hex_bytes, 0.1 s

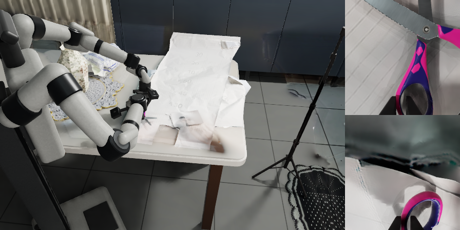R -173 953 997, -9 96 26, -28 -27 92, 6. L -137 952 1078, -6 91 -42, -86 -26 -45, 7. Camera 985, 0 68 73, 100 0 0

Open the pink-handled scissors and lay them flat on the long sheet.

800800800800800800FFF7FD7FC7FF800800800FFF
